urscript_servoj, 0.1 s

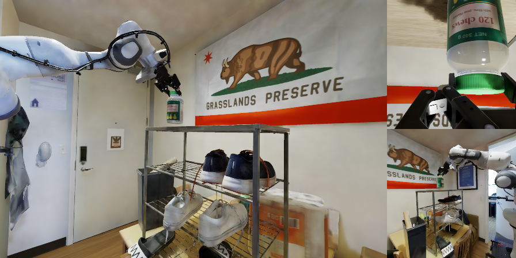R joints 79 25 -91 -69 35 119 -13, 700 150 794, 75 9 -66, -14 99 -3, 63. Camera 257 -506 601, 66 75 3, 75 -66 2
servoj([1.3813, 0.4431, -1.5969, -1.2044, 0.6154, 2.0762, -0.2341])
rq_move(74)

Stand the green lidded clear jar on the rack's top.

servoj([1.3642, 0.4242, -1.5377, -1.2394, 0.6403, 2.1413, -0.2983])
rq_move(190)
